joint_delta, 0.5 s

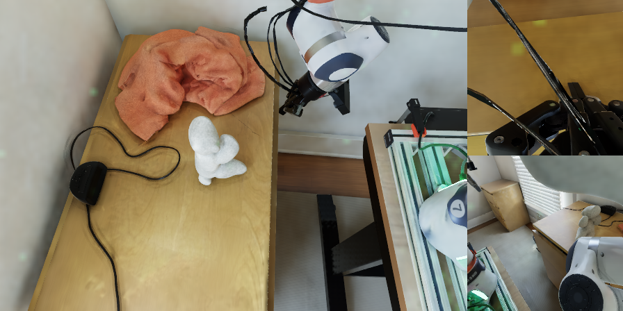R joints -48 33 2 -132 108 161 -144, 349 -347 -64, 46 -1 -89, 14 99 6, 0. Camera 468 188 671, 3 -46 -89, -100 -5 0

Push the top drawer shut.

R513528498541538465476499
